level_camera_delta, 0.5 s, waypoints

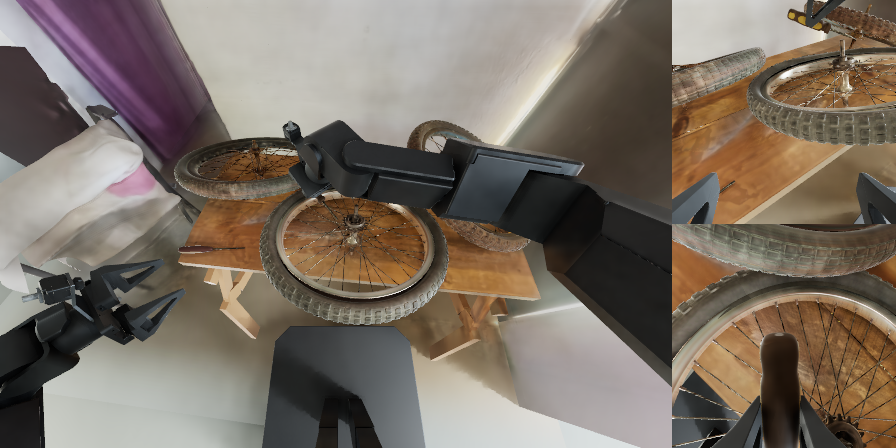R -55 380 318, -26 92 30, 76 1 64, 19. L -308 381 106, 64 29 71, 74 -1 -67, 79. Base. Camera 619, 0 87 50, 100 0 0

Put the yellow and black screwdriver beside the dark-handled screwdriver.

R500500500500500500481 L500500500500500500501 B502491528
